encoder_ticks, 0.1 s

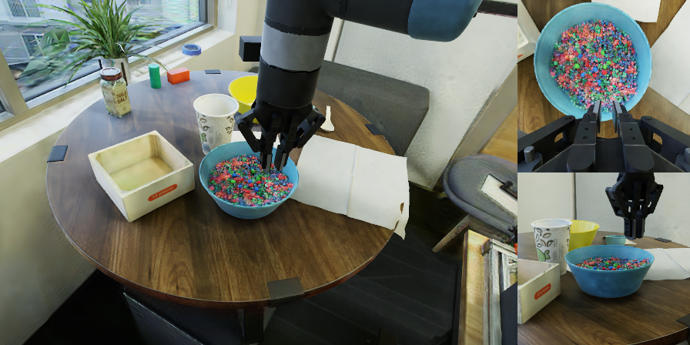R joints -175 -70 102 -122 -90 48, 568 182 128, 0 1 -100, -68 -73 -1, 15. Camera 428 516 417, 32 -67 -66, -86 -51 10
53,1254,3204,662,1026,2593,15

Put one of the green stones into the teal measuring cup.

66,1296,3179,646,1025,2605,15
